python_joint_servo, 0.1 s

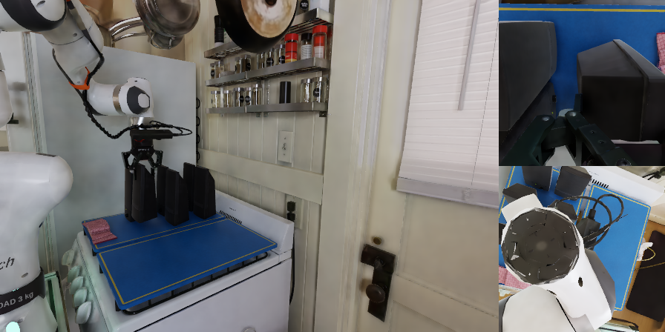R joints 70 -9 -28 -132 -5 124 -46, 373 319 231, 0 0 -100, -100 1 0, 60. Camera 72 -646 444, 63 75 -17, 77 -64 3
arm.servo_j([1.215, -0.152, -0.493, -2.305, -0.092, 2.158, -0.798])
arm.gripper.move(0.060)

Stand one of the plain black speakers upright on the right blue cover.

arm.servo_j([1.208, -0.155, -0.494, -2.304, -0.093, 2.157, -0.796])
arm.gripper.move(0.019)
